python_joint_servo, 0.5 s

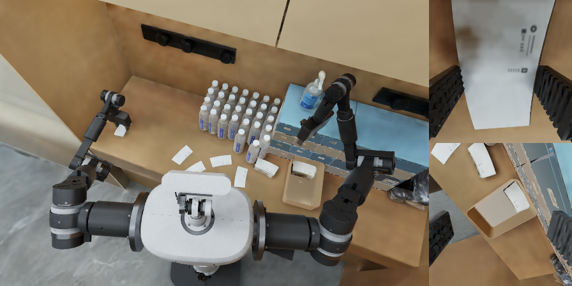R joints -33 53 72 -109 75 145 5, 424 -418 359, -4 1 -100, 67 -74 -3, 80. L joints -123 -72 114 -73 -28 98 0, 608 519 39, 0 0 -100, -28 -96 0, 59. Camera -155 -48 1346, 47 2 -88, 7 -100 1
right.servo_j([-0.582, 0.921, 1.264, -1.896, 1.304, 2.523, 0.084])
right.gripper.move(0.080)
left.servo_j([-2.144, -1.256, 1.995, -1.276, -0.483, 1.715, -0.006])
left.gripper.move(0.059)

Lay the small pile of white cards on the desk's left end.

right.servo_j([-0.587, 0.916, 1.267, -1.901, 1.308, 2.522, 0.082])
left.servo_j([-2.134, -1.265, 2.004, -1.233, -0.473, 1.671, 0.009])
left.gripper.move(0.049)
